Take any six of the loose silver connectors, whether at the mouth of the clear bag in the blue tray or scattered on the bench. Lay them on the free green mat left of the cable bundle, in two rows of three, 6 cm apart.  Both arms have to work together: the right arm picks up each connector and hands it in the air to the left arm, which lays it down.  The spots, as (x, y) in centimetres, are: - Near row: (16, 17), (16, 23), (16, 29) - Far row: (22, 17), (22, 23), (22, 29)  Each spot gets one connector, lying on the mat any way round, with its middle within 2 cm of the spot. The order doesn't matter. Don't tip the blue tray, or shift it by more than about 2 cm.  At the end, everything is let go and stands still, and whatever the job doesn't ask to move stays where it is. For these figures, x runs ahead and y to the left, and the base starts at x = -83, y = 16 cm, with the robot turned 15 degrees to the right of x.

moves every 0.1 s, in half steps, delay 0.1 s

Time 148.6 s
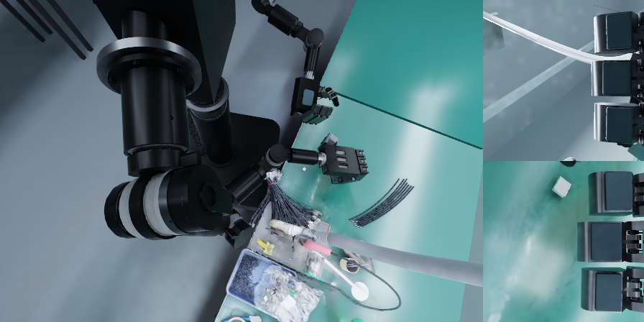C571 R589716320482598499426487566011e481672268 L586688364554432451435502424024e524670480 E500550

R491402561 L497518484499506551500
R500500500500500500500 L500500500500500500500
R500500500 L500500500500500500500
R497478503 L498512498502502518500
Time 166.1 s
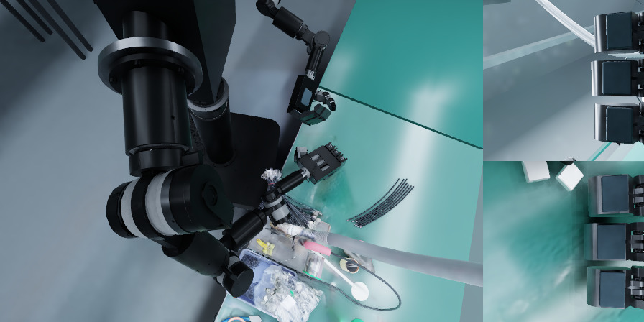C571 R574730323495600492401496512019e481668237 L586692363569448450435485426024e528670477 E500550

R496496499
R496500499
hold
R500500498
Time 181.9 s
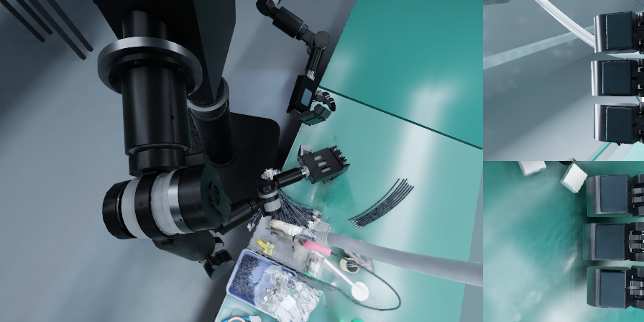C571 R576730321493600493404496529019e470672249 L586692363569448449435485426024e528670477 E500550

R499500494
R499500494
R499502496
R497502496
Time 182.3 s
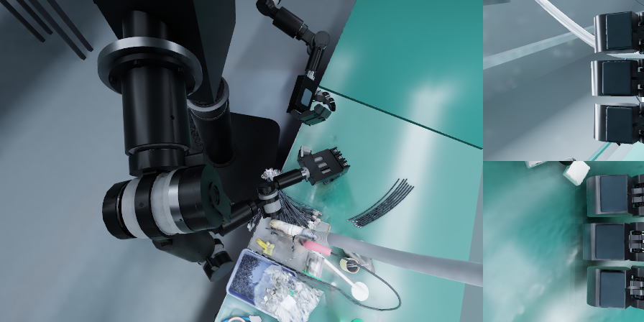C571 R576730319494600493404496529019e470671248 L586692363569448449435485426024e528670477 E500550

R497502496
R500502498
R500502500
hold
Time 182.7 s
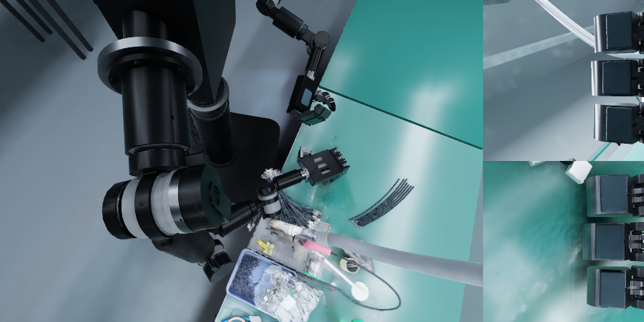C571 R576730319494600493404496529019e470671248 L586692363569448449435485426024e528670477 E500550

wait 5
R500502500
R500504500
R500504500500500500493
R500502500500500500493
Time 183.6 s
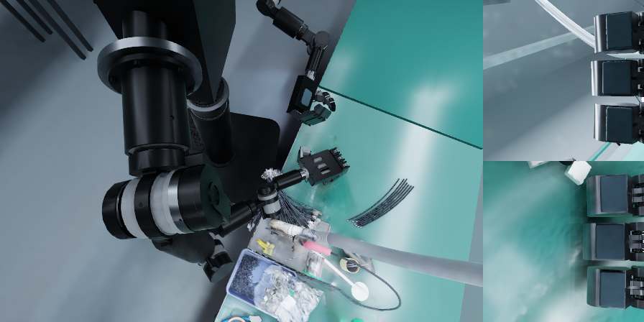C571 R576731319494600494404496529014e470671248 L586692362569448449434485426024e528670477 E500550

R500502498
hold
hold
hold
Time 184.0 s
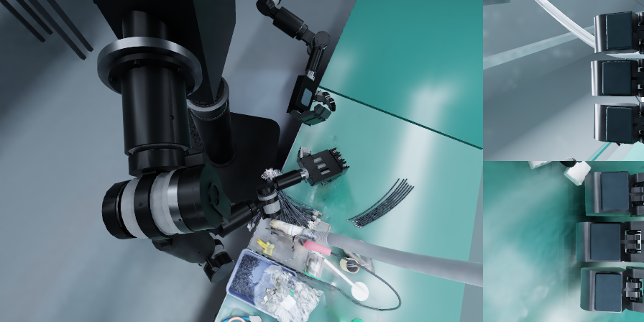C571 R576731319494600494405496529010e470671248 L586692362569448449434485426024e528670477 E500550

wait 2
R500496500
R500490500
R500484500
R500482500
R487488497500522500500
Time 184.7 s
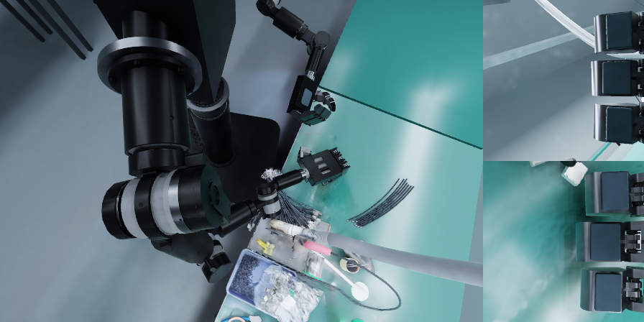C571 R576729319494600493404496529010e468671250 L586692362569448449434485426024e528670477 E500550

R472496494500546500500
R460502502504552501500
R462502502504552501500
R476504505502530502500
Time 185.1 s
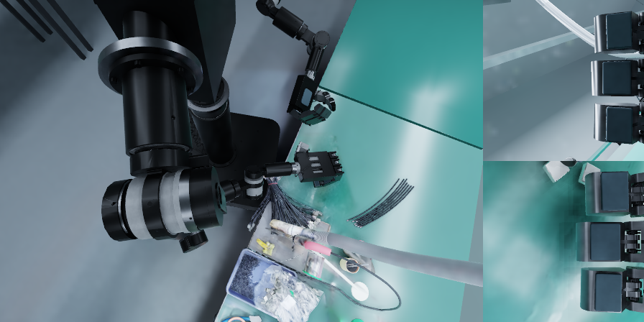C571 R571728317492600494418497557010e455671269 L586692363569448450435485426024e528670477 E500550

R493506506502506502500
R500508500
R500506500
hold
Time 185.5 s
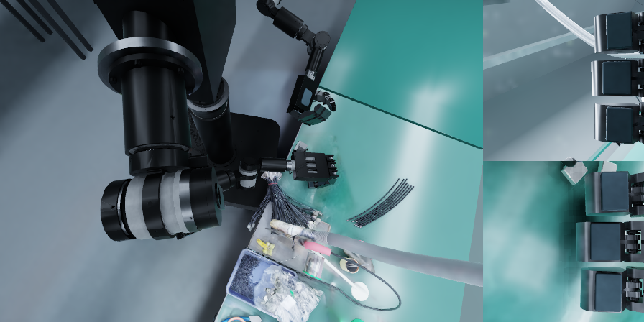C571 R569729317491599495423496564010e451669277 L586692362569448449434485426024e528670477 E500550

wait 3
R500496500
R500494500
R504492501500494500500
R509488502500488500500
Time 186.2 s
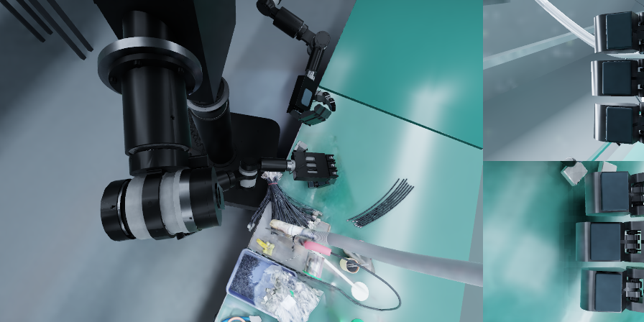C571 R569729317491599495422496563010e452670275 L586692362569448449434485426024e528670477 E500550

R517490503502472502511
R526494505503456504511
R524498499501458504508
R524500497498462502507
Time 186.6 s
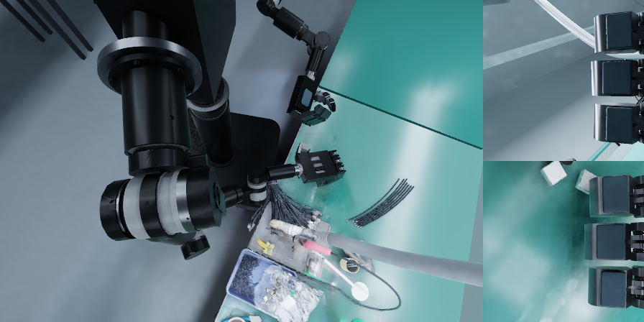C571 R573727318490599495410493543023e458671262 L586692362569448449434485426024e528670477 E500550

R516504497498478500500
R510506492498492498500
R502502500
R502500498
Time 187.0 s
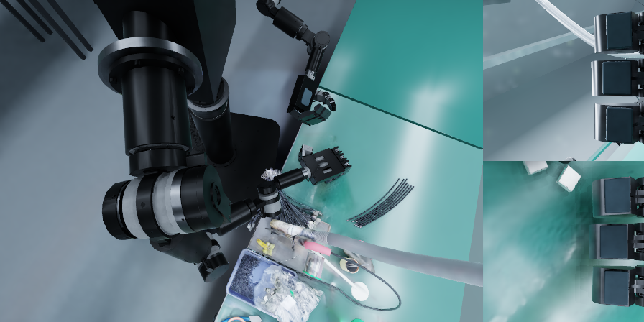C571 R575727319491599494405493529025e468671249 L586692363569448449435485426024e528670477 E500550

hold
hold
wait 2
R500502500500502498500
R502504500
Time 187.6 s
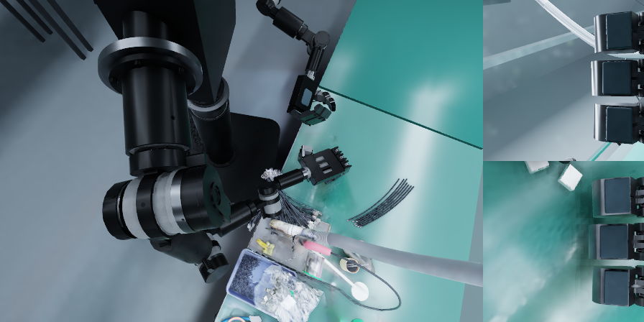C571 R576727319491599494405493529025e468671248 L586692363569448449435485426024e528670477 E500550

R502504502499502496500
R502504502
R502504502497502496500
R502504502
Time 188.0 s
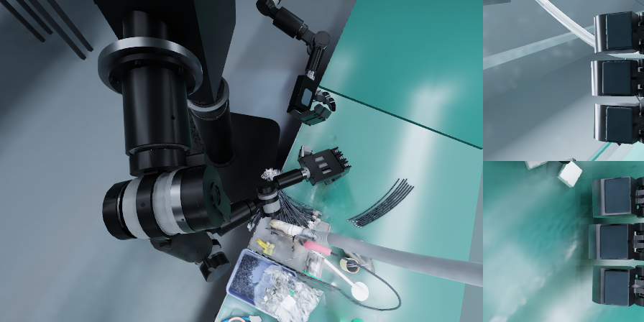C571 R576728319493600493405496530025e469671249 L586692363569448449435485426024e528670477 E500550

R500504502
R500504500
R500504500
R500504500
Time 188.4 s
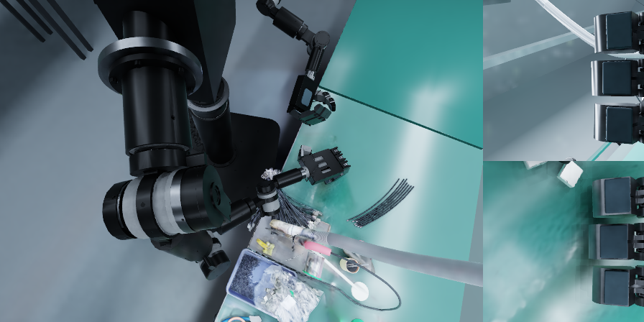C571 R576729319494600492405497531025e469672250 L586692363569448449435485426024e528670477 E500550

R502504500499500496500
R504502497
R504502497
R504500497
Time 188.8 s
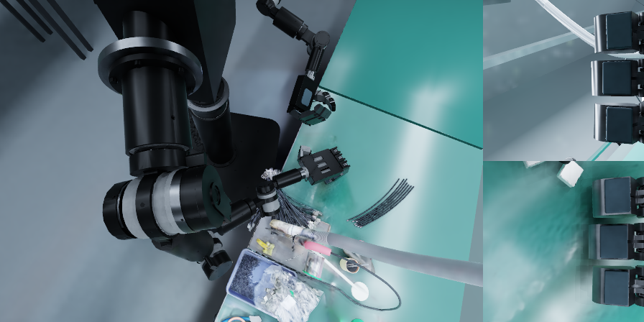C571 R577730319495600492405498531025e469672249 L586692363569448449435485426024e528670477 E500550

R505500497
R505500497
R504500499
R504500499
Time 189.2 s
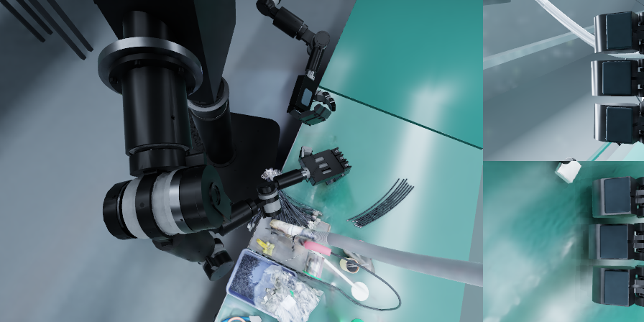C571 R578729319496600492405498531025e470671249 L586692363569448449435485426024e528670477 E500550

R506500499
R504500499
R500502498499500496495
R500502498499500494495
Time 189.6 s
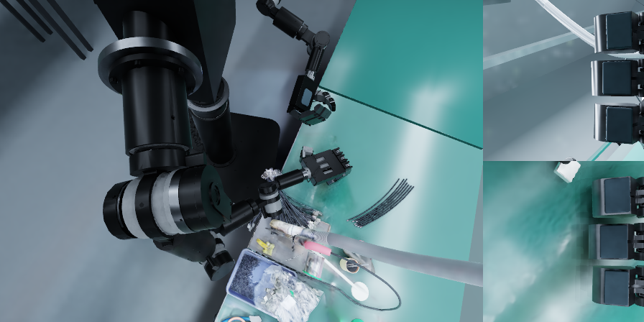C571 R578729318496600492405499531022e471671249 L586692363569448449435485426024e528670477 E500550

R500502498498500500500
R498502498
R495504497503500504500
R497504496
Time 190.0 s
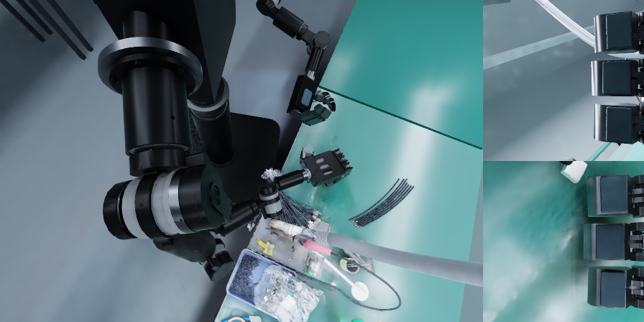C571 R578730318495600492405498531020e471671249 L586692363569448449435485426024e528670477 E500550

R499504496
hold
hold
hold
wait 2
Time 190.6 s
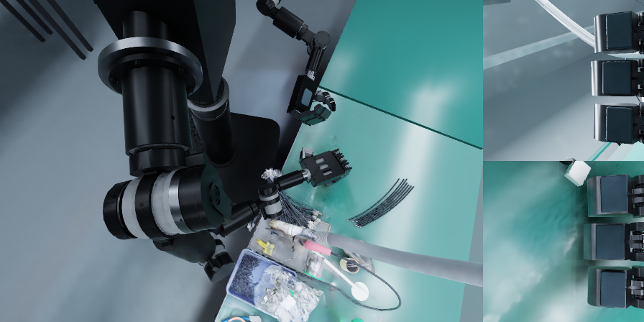C571 R578730318495600493405497531020e471671248 L586692363569448449435485426024e528670477 E500550

hold
hold
R499500496500500498500
R501498494
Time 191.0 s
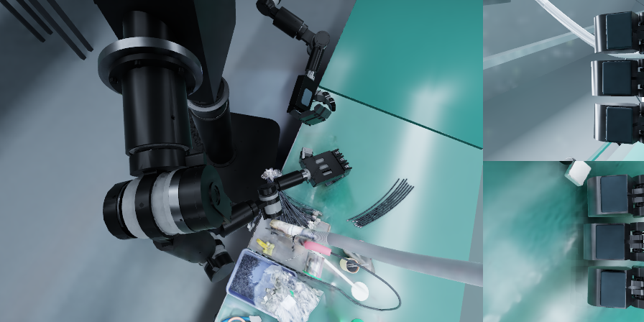C571 R578730318495600493405498531020e471671248 L586692363569448449435485426024e528670477 E500550

R500502498
R500504500498500502500
R500504500501500504500
R498506500501500506500
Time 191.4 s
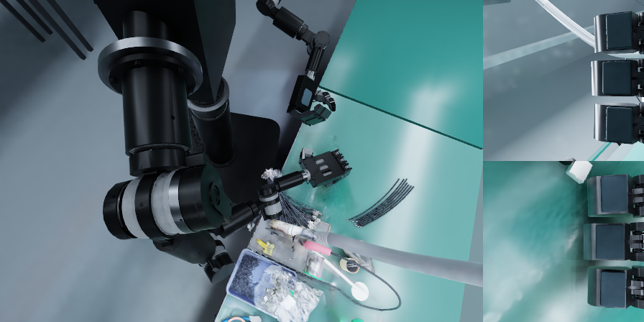C571 R578730317495600493405497531020e471671248 L586692363569448449435485426024e528670477 E500550

R498508500503500514495
R498508500506500519495
R498506500505500515500
R500504498502500508500
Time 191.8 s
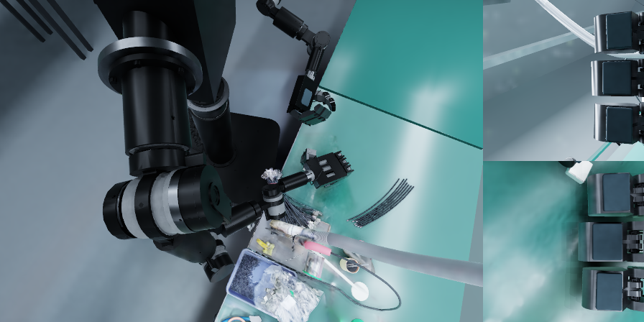C571 R578731318485599497406486531013e472671249 L586692362569448449435485426024e528670477 E500550

R500502498501500504500
R500502500
R498506500502500510500
R496506499503500516500
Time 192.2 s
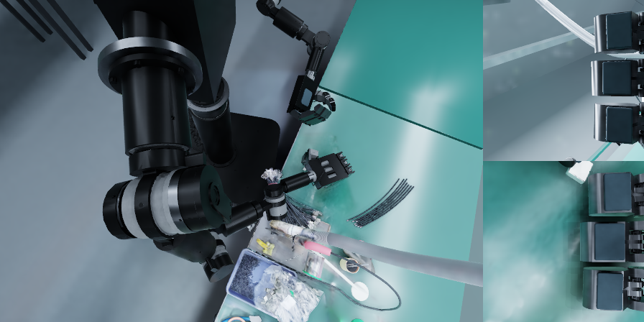C571 R578731317481598499407482531013e472671249 L586692362569448449434485426024e528670477 E500550

R494504501502500510500
R498502500
R498502500
R498504498
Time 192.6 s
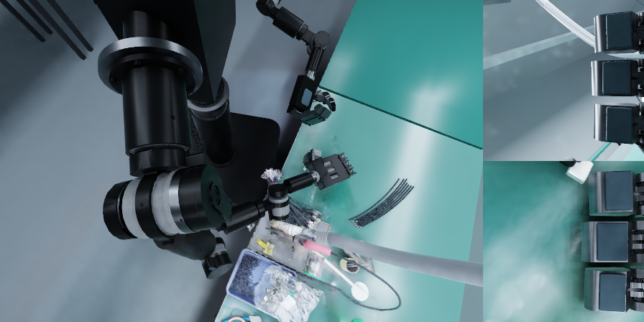C571 R578732317475597500408477531013e472672251 L586692363569448450435485426024e528670477 E500550

hold
hold
hold
R498498500496498493500
R498496500495498485500
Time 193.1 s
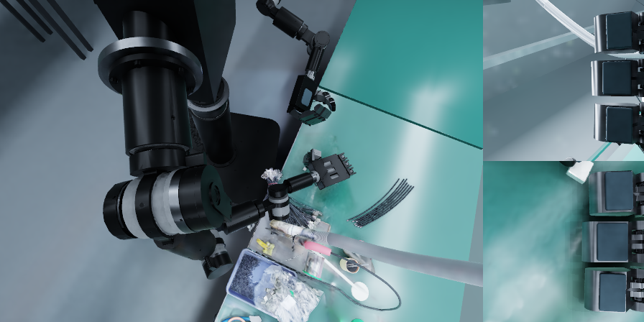C571 R578732317478597499407479530013e472671251 L586692363569448450435485426024e528670477 E500550

R498500498496498491500
hold
R498504500502500510496
R496508501506500517500
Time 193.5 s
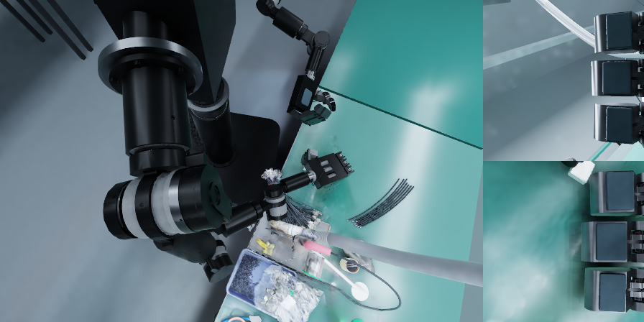C571 R577732318480598498406482530009e472671249 L586692363569448450435485426024e528670477 E500550

R496506501504500511506
hold
hold
hold
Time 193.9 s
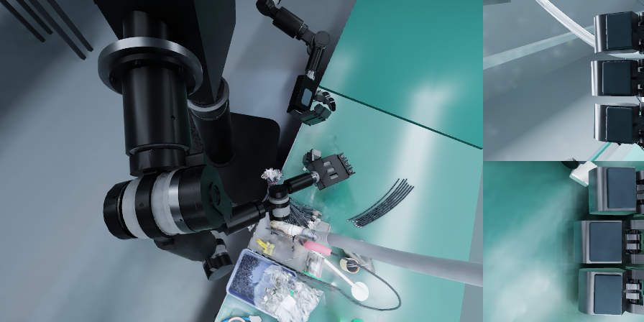C571 R577732318474597500408475529007e473671251 L586692363569448450435485426024e528670477 E500550

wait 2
R500496500
R500492500
R498484500498500500506
R498474500498502498506
R492474500493510497528
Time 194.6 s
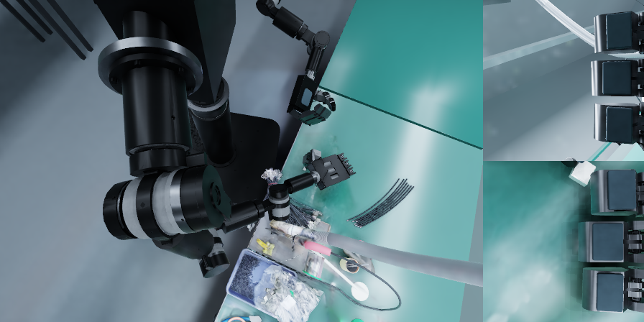C571 R577730317474596498408475530012e469672255 L586692363569448450435485426024e528670477 E500550

R489476498487516497529
R473484497489516496509
R463486491491514496500
R463490487491512498500
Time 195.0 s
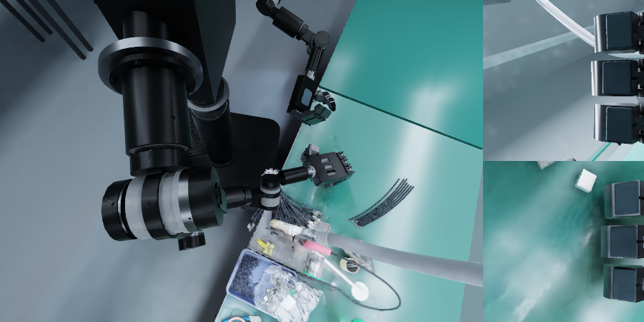C571 R573726315476597492411482541041e457671271 L586692363569448450435485426024e528670477 E500550

R465494489491510498500
R478502494496506499500
R492506500
hold
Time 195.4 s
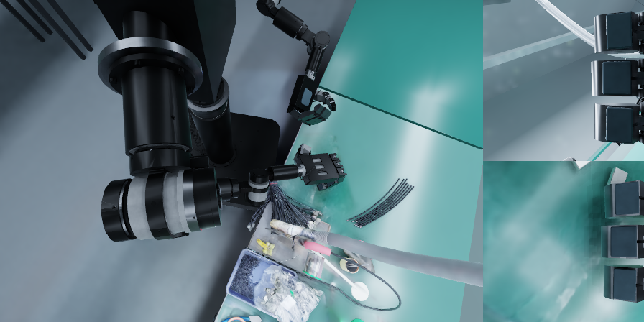C571 R568725313477597489413485547041e449668277 L586692363569448449435485426024e528670477 E500550

hold
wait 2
R500500502500512498500
R501500504499524496500
R500502512501540496500
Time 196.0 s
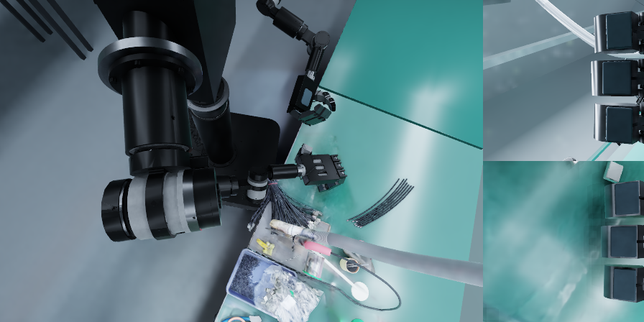C571 R568725313478597490416486553041e448666282 L586692363569448449435485426024e528670477 E500550

R501502516503552493500
R500500520502550491500
R503502516501546494500
R504504509501526496500
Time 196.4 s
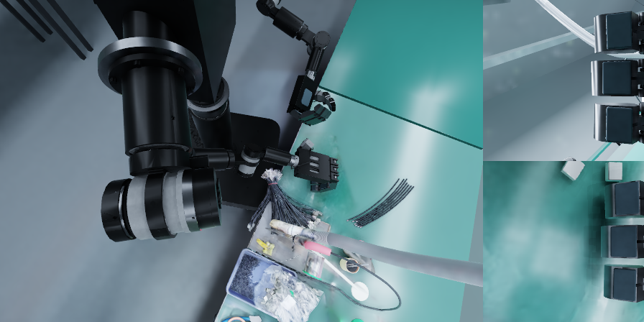C571 R568727315481598499443489582041e449659301 L586692362569448449435485426024e528670477 E500550

R501508506502508498500e513508493
R502508510e512512487
R503504516
R505500522
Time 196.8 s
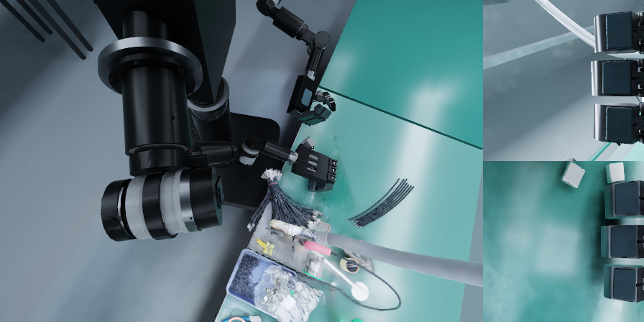C571 R568728316482598500446490584041e452658304 L586692362569448449435485426024e528670477 E500550

R503500524
R503498526
R505500525e516506499
R505500525e520508496
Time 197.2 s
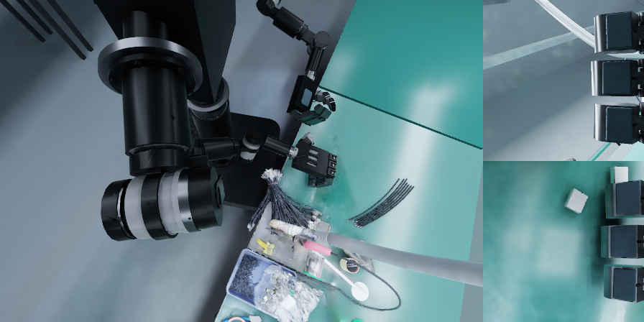C571 R569728322482598500446490584041e455658306 L586692362569448449434485426024e528670477 E500550

R505498523
R503494514
R501492506
R504488499496494503500
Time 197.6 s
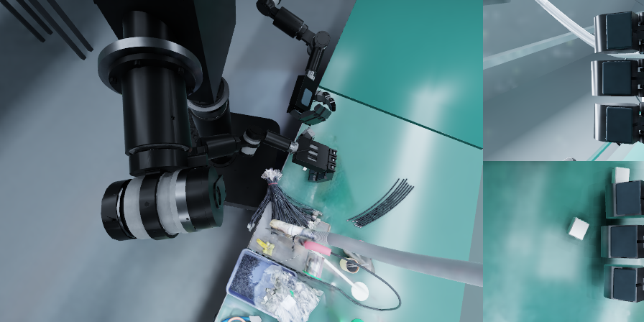C571 R570728326482598501446489584041e457658306 L586692362569448449434485426024e528670477 E500550

R507486494493490508500e496506489
R516492499487476517500e507506492
R523498503481464524500
R522498508484468520500
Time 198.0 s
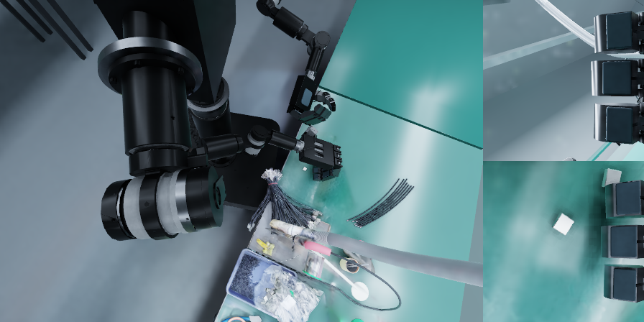C571 R572726325472595488436491576041e458659306 L586692362569448449434485426024e528670477 E500550

R518500508491476514500
R509500504496488509500
hold
Re501506494
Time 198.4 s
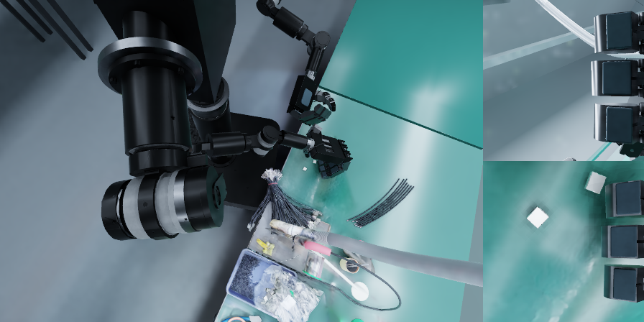C571 R575725326466591477426490567041e461656309 L586692362569448449434485426024e528670477 E500550

Re500506492
hold
hold
hold
